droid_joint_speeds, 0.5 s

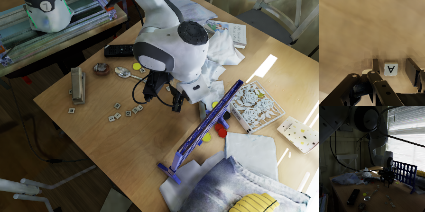R joints -5 46 24 -103 -30 143 -4, 605 197 13, -1 0 -100, -65 76 1, 42. Camera 844 -68 676, -37 28 -89, 58 81 2

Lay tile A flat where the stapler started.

[0.00, -0.04, 0.01, -0.02, 0.02, -0.01, -0.01, 0.52]
